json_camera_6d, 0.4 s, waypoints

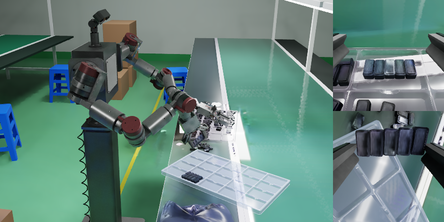R 161 152 1800, 34 62 71, 82 -57 10, 70. L 367 66 2123, 89 45 -5, -22 33 -92, 81. Camera 856, 0 -94 -34
{"right": {"position": [0.161, 0.152, 1.800], "rotation": [-0.460, -0.547, 0.700, 0.819, -0.566, 0.096], "gripper": 0.070}, "left": {"position": [0.367, 0.066, 2.123], "rotation": [0.400, -0.828, -0.394, -0.216, 0.332, -0.918], "gripper": 0.081}}

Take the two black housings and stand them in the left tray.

{"right": {"position": [0.161, 0.151, 1.800], "rotation": [-0.462, -0.546, 0.699, 0.817, -0.568, 0.096], "gripper": 0.064}, "left": {"position": [0.302, 0.075, 1.981], "rotation": [0.197, -0.746, -0.636, -0.553, 0.451, -0.701], "gripper": 0.083}}
